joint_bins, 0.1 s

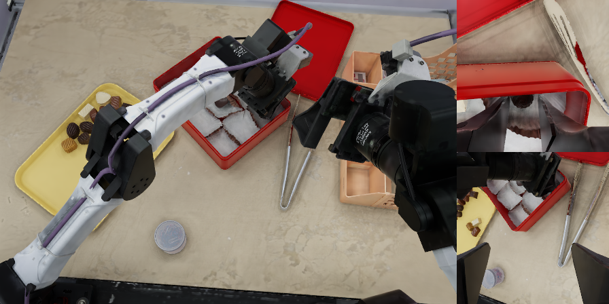R joints 18 57 60 -35 -5 28, 282 -177 263, 76 34 -56, 8 -90 -43, 87. L joints -41 157 149 -54 8 1, 435 -101 25, 25 -40 -88, -70 -70 12, 33. Camera -3 -43 808, 38 2 -92, 7 -100 1

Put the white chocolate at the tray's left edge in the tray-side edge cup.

128 128 128 128 128 128 255 128 120 121 132 128 128 124
